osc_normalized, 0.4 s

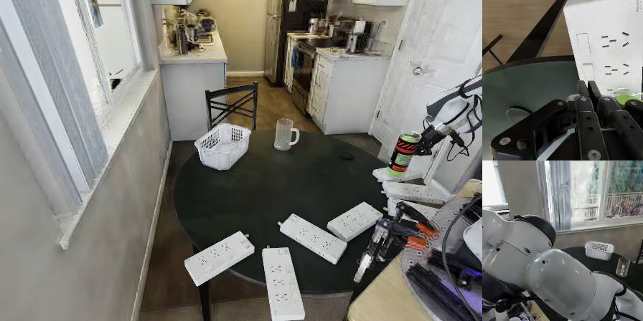R 396 -595 100, 38 12 -92, -78 58 -24, 6. Camera 56 644 738, 66 -51 -55, -60 -80 1

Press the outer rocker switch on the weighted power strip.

[0.015, 0.008, -0.118, -0.006, 0.004, 0.003, 1.00]
